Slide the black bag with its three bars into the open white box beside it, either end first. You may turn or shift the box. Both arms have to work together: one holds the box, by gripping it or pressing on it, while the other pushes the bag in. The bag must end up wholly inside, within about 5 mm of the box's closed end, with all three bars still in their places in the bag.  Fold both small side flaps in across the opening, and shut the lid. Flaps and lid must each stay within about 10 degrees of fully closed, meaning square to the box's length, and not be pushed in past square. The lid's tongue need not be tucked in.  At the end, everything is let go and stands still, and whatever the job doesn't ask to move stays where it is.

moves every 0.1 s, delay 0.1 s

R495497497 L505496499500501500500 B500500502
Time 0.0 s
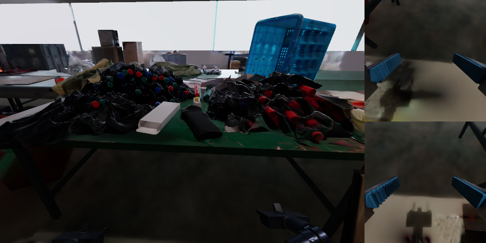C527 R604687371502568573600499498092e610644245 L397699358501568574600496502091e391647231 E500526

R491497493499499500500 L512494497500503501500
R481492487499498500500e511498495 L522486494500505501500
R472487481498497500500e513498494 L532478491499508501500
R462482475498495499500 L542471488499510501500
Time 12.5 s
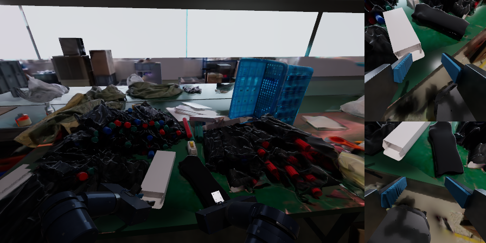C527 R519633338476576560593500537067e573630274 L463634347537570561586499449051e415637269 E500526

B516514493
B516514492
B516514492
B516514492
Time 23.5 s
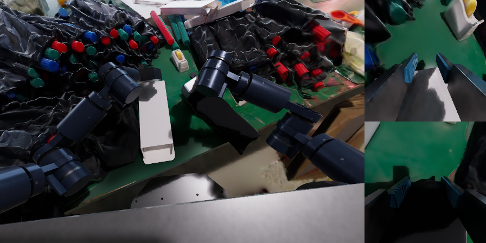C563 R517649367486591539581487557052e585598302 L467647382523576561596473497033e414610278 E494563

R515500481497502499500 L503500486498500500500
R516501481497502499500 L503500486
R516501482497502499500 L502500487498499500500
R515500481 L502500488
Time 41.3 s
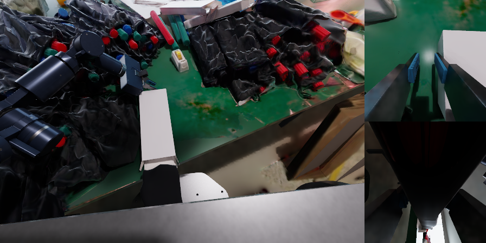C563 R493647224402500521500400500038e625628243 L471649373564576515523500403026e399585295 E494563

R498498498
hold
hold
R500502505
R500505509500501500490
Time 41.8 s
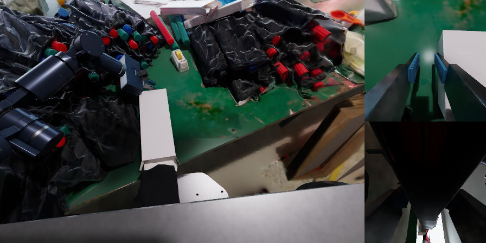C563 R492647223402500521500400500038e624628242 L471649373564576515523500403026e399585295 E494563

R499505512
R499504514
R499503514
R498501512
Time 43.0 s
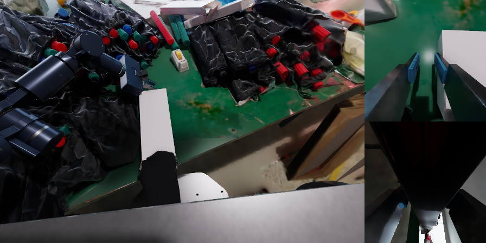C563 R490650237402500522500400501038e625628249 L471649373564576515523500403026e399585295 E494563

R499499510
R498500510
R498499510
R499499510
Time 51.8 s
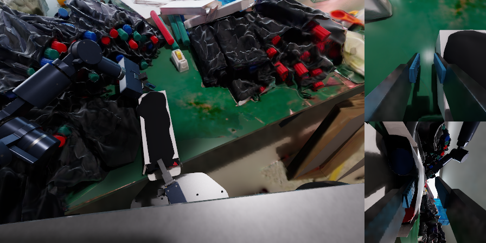C563 R483643283454501589499400500032e584623208 L471649369563576516524501403024e394590293 E494563

R500499508
R500500505
R500499502e496498497
Re496497496
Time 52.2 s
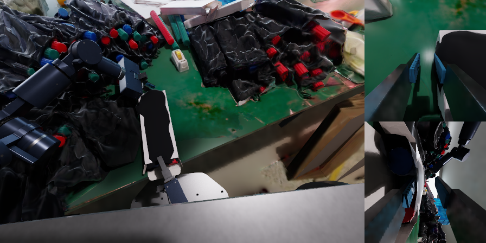C563 R482642285454501589499400500032e583623208 L471649369563576516524501403024e394591293 E494563

hold
hold
hold
R502501495
R502502489500498500500
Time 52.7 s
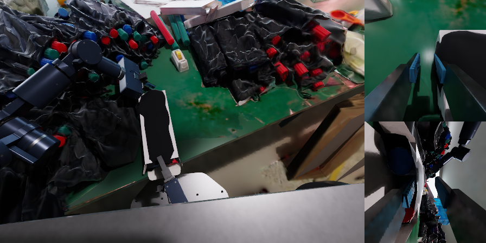C563 R483642285455501589499400500032e584623207 L471649369563576516524501403024e394591293 E494563

R504504477500494500500
R505506467500491500500
R497506473500493500500
R490505482500496500500
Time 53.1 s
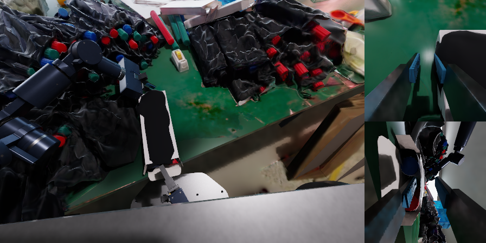C563 R484644276448500585500400500033e589623205 L471650368563576516523500403024e394591293 E494563

R481503489e483494496
R475502493e472493498
R482499503
R493497511
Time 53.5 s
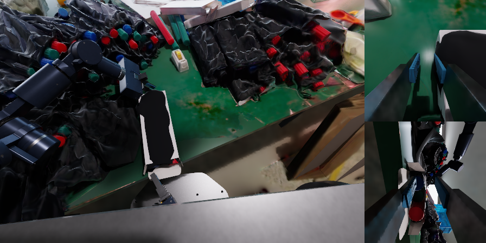C563 R476645271445500584500400500033e583621205 L471650368563576516523500403024e394591292 E494563

R497497515
R498498516
R499498515
R499498514
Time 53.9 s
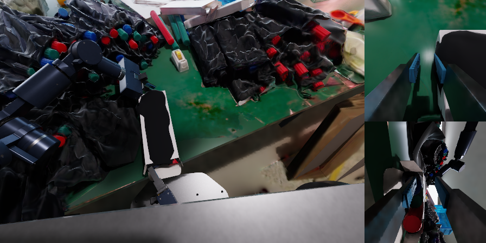C563 R475644277445500584500400500033e582622207 L471650368563576516523500403024e394591292 E494563

R499498513
R499498512
R499499510
R500498509
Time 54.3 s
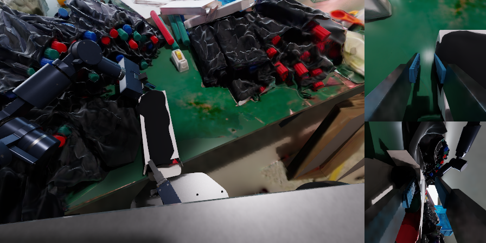C563 R474644282445500583500400500032e582623209 L471650369563576516523501403024e394591292 E494563

R501499506
R501500502
R502500494e499496492
R503501488
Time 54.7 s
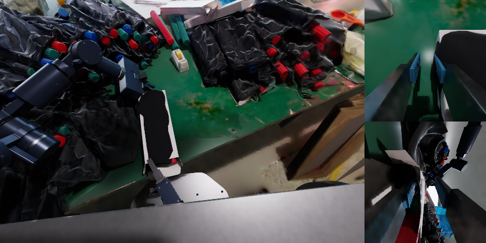C563 R474644283444500583500400500032e582623209 L471650369563576516524501403023e394591292 E494563

R505502474
R508503464
R518503477
R527502493
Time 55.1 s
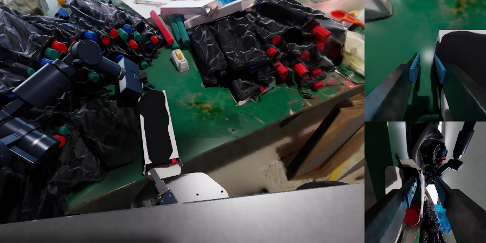C563 R477644274445500584500400500032e585621204 L471650369563576516524501403023e394591292 E494563

R533503500
R536504504
R523502509
R508500512
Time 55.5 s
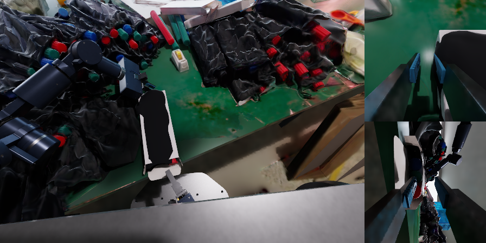C563 R491645274446499584500400499032e596622202 L471650369563576516524501403023e394591292 E494563

R501498515
R498497517
R498497516e496500501
R499498515e496500500
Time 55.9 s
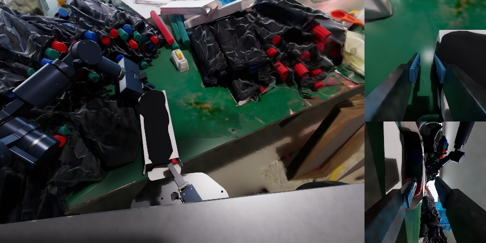C563 R491644280445500584500400500032e598623203 L471650369563576516524501403023e394591292 E494563

R499498513
R499498512
R499498511
R499498510
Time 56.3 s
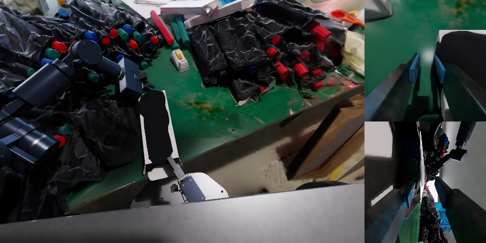C563 R491644286445500584500400500032e597623204 L471650369563576516524501403023e394591292 E494563

R500499505
hold
hold
hold
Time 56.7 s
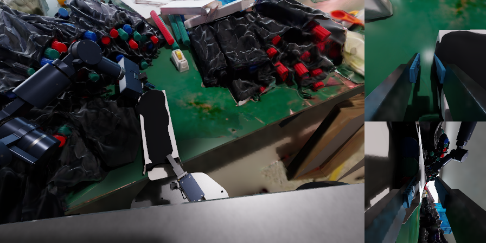C563 R490643287445500583500400500032e597624204 L471650369563576516524501403023e394591292 E494563

R502500494
R503501487500499500500
R505501474500497500500
R508502464500495500500
R513502473500496500500
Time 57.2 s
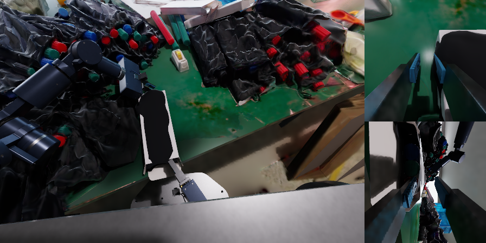C563 R492643280443500582500400500032e601623203 L471650369563576516524501403024e394591292 E494563

R517502486
R529501497
R540500505
R533502509
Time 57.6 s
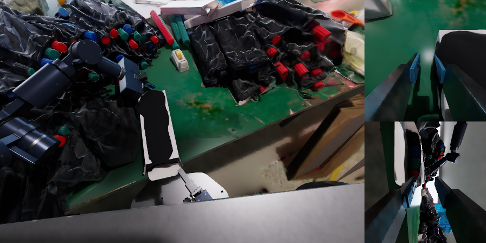C563 R503643275441499581500400499032e611621201 L471650369563576516524501403024e394591292 E494563

R523502510
R507501517
R495500525
R486499516
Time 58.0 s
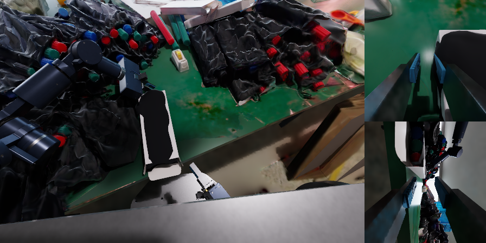C563 R510645281441500580500400500032e618621203 L471650369563576516523501403024e394591292 E494563

R480500503
R476499499
R475499498
R479499501
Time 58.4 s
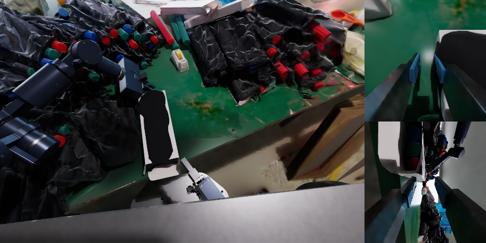C563 R502644284441500581500400500032e611623204 L471650369563576516524501403024e394591292 E494563

R484500504
R487499505
R488499505
R493499497
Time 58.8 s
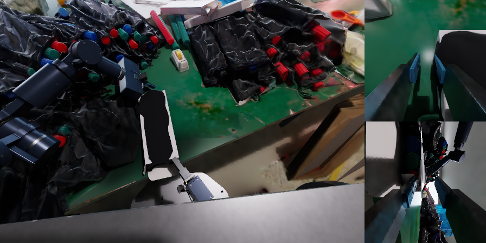C563 R494644285441500581500400500032e604624205 L471650369563576516524501403024e394591292 E494563

R498499488
R500500500
R500500500
R498501497
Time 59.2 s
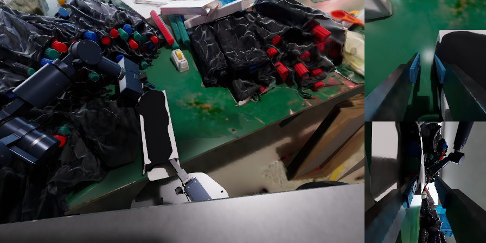C563 R494644283441500581500400500032e603624205 L471650369563576516524501403024e394591292 E494563

hold
hold
hold
R496500494500499500500
R491500489500498500500
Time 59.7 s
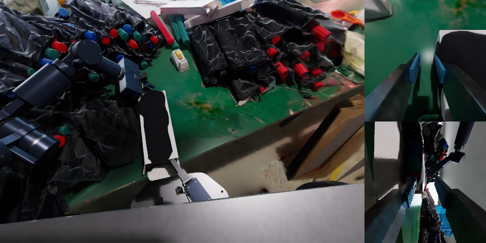C563 R493644283441500580500400500032e603624205 L471650369563576516524501403024e394591292 E494563

R480500479500496500500
R470500470500494500500
R459499475500496500500
R451499482
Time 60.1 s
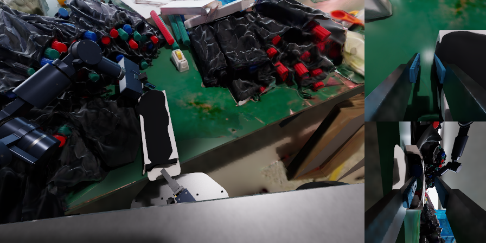C563 R483645273436500577500400500032e597623204 L471650369563576516524501403024e394591292 E494563

R449498486
R452498489
R468497502
R483497513
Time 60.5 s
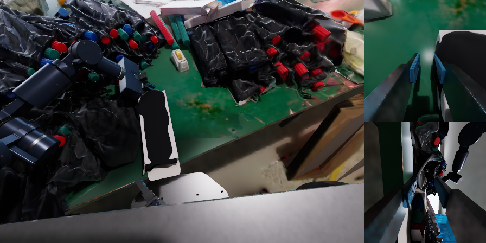C563 R463645267435500576500400500032e579621206 L471650369563576516524501403024e394591292 E494563

R493499520
R498500522
R507499512
R516500500
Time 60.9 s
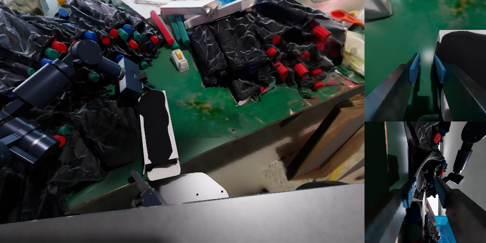C563 R460644275435499576500400499032e576622210 L471650369563576516524501403024e394591292 E494563

R520501498
R520501499
R517500505
R514501509
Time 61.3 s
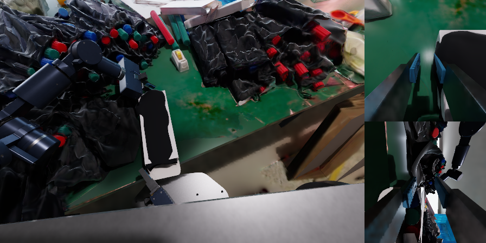C563 R468643275435499576501400499032e583623208 L471650369563576516524501403024e394591292 E494563

R509501510
R505500510
R504500510
R504500509
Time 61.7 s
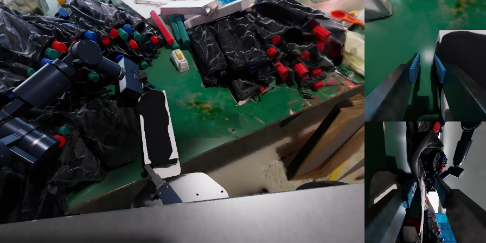C563 R472644279435500576500400500032e587624209 L471650369563576516524501403024e394591292 E494563

R502500505
hold
hold
hold
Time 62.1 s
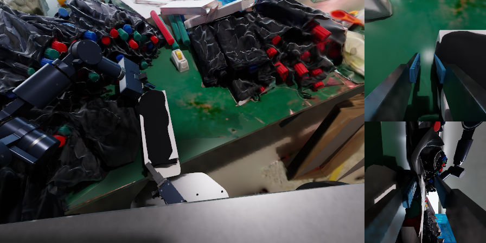C563 R472644280435500576500400500032e588625209 L471650369563576516524501403024e394591292 E494563

R503502495
R506503489
R512506474500501500468
R517509462500502500468
R515516468500501499486
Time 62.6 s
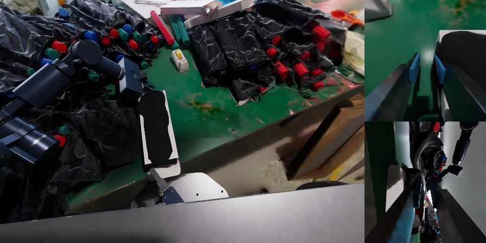C563 R476646274436499577500400499007e590624207 L471650369563576516524501403024e394591292 E494563

R513522477
R509530490
R506536500
R501520514
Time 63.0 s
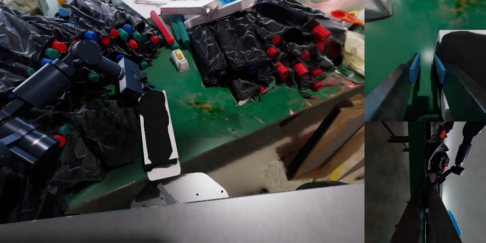C563 R482658265436501577499400500000e591624206 L471650369563576516524501403024e394591292 E494563

R497504526
R497493521
R498486514
R499481509
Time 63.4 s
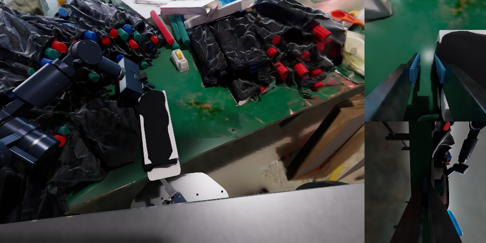C563 R481658274437499577500400499000e590626211 L471650369563576516524501403024e394591292 E494563

R500479504
R500483508
R500487514
R500493515
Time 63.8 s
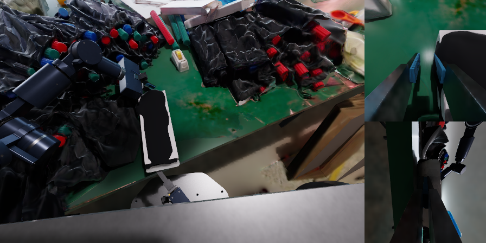C563 R480650277436500577500400499000e593625209 L471650369563576516524501403024e394591292 E494563

R500497514
R500499511
R500500509
R500500505
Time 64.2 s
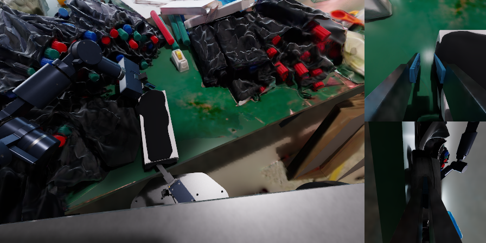C563 R480649281436500577500400499000e593626210 L471650369563576516524501403024e394591292 E494563

hold
hold
hold
hold
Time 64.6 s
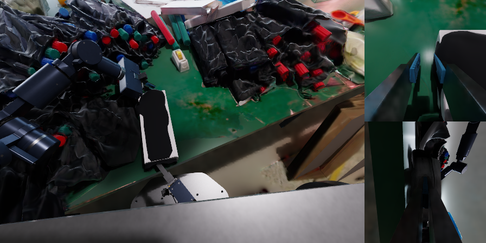C563 R480649282436500577499400499000e594626211 L471650369563576516524501403023e394591292 E494563

hold
B500500493
B500500491
B500500490
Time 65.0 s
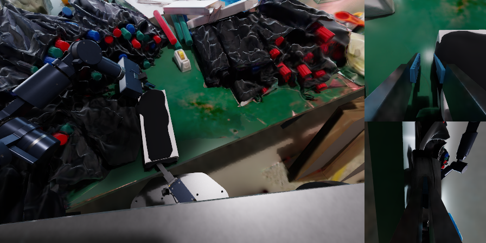C563 R482645282436500577499400499000e595622211 L472646369563576517524501403023e395587292 E494563

B500500489
B500500489
B500500488
B500500488
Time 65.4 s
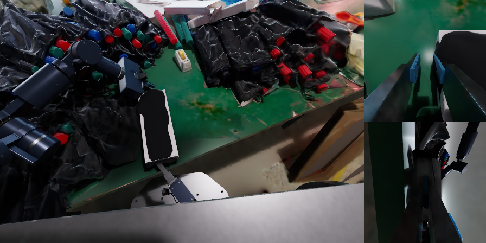C563 R482645283436500577499400499000e595622211 L472645370563576517524501403023e395587293 E494563

B500500489
B500500493
hold
hold
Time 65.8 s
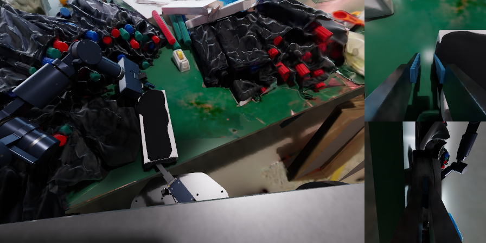C563 R480649282436500577499400499000e594626211 L471650369563576516524501403023e394590293 E494563

hold
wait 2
R504500495 L499497503
R506500490 L499493507
R513496480 L499480508
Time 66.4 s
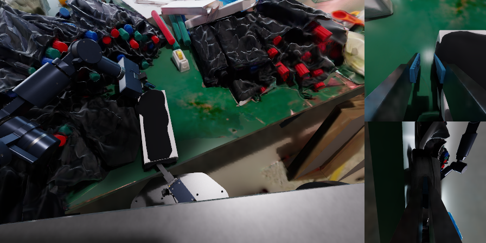C563 R481649282436500577499400499000e595626209 L471650369563576515523500403024e394589293 E494563

R519491472 L499469508
R522481476500500500540 L499464505500500500540
R524473482500500500540 L500462502500500500540
R518480487499500500540 L500472502501500500540
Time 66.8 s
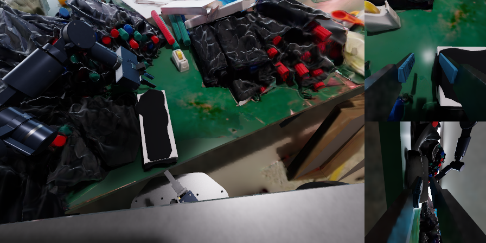C563 R490642273437499578500400499026e602622202 L471637371563576514523499403054e395584296 E494563

R510489492499500500540 L499484501501500500528
R505494496500500500540 L499493501500500500512
R501499499500500500520 L500498501
hold
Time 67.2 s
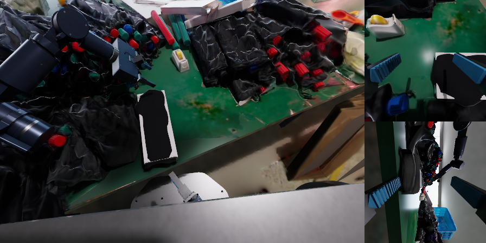C563 R494638270437500578500400500090e608619198 L471630371563576514523499403091e394581297 E494563

hold
hold
hold
hold
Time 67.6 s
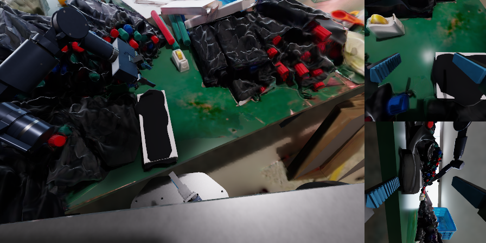C563 R494638270437500578500400500092e608619198 L471631371563576514523499403091e394581297 E494563

hold
hold
hold
hold
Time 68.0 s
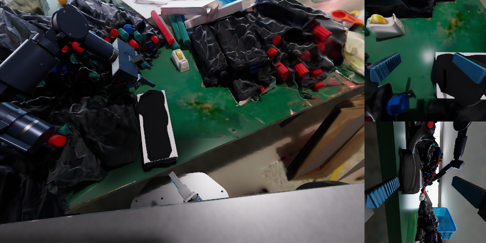C563 R494638270437500578500400500092e608619198 L471631371563576514523499403091e394581297 E494563

hold
hold
hold
hold
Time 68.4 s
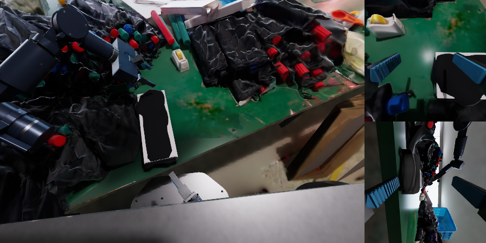C563 R494638270437500578500400500092e608619198 L471631371563576514523499403091e394581297 E494563

done
